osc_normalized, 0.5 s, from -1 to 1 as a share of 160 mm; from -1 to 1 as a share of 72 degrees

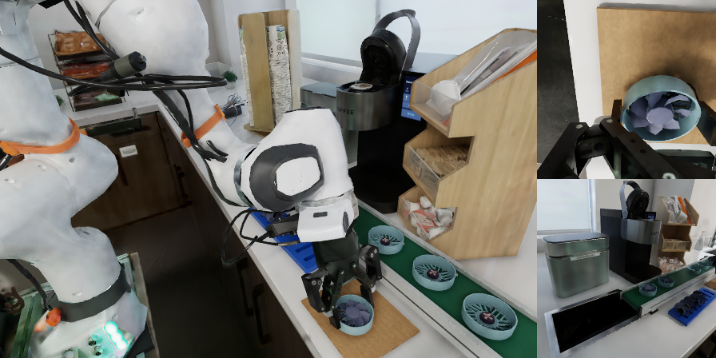R 364 -309 21, -2 -34 -94, 100 -5 -1, 65. Camera 95 -566 488, 41 77 -48, 85 -52 -10

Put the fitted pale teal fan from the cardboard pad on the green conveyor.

[0.237, 0.296, 0.390, -0.002, 0.001, 0.312, 0.41]
